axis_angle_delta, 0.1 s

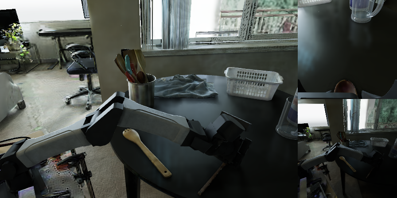R 579 -359 12, 87 -4 -50, -5 -100 -2, 59. Camera 25 -575 518, 58 68 -46, 76 -65 -2

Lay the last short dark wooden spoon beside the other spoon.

position: 0.3 0.3 0.5; rotation: -0.14 -0.75 0.65 0.9; gripper: 5.8
